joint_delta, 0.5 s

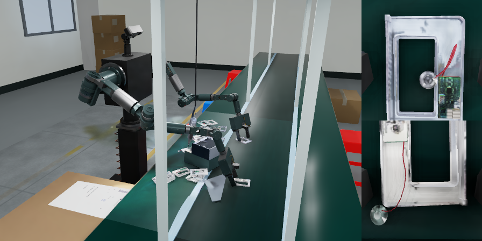R joints -28 83 28 -36 47 58 22, 710 -218 11, 40 5 -91, 11 -99 -1, 80. L joints -123 -91 106 -67 -12 80 16, 665 335 19, 30 -17 -94, -52 -86 -1, 80. Camera 947 -1675 866, -32 88 -34, 94 34 0

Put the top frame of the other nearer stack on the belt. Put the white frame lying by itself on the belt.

R507489499472502520509500 L497500499477500526496500
